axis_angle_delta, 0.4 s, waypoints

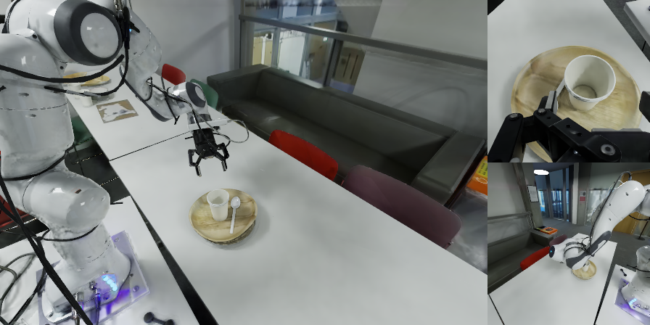R 414 46 181, -20 -74 -64, -96 27 0, 87. Camera 100 -527 747, 49 62 -62, 80 -61 2

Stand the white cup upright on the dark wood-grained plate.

done
